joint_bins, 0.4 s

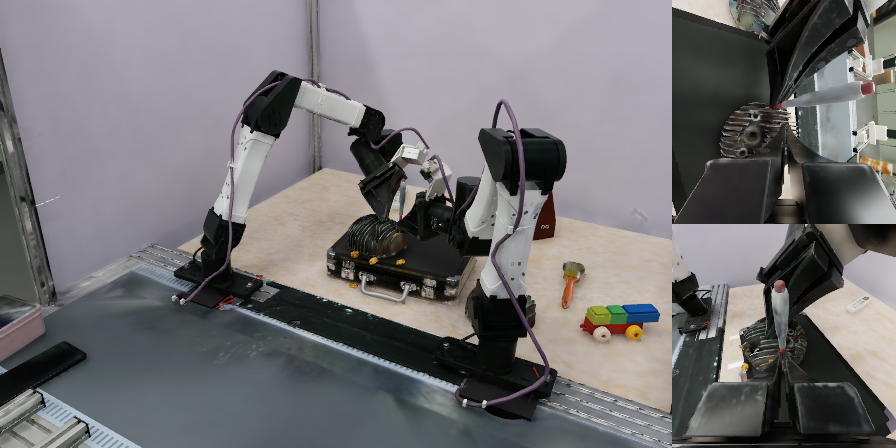R joints 33 85 18 62 -38 -4, 236 -27 141, 31 95 -5, 95 -32 -1, 4. L joints -31 115 92 -69 61 48, 235 14 147, -46 -74 -49, -79 9 61, 0. Camera -836 -459 670, 79 44 -42, 49 -87 0

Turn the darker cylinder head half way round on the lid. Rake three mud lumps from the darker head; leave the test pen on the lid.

133 126 124 129 118 127 0 128 129 129 127 128 128 0
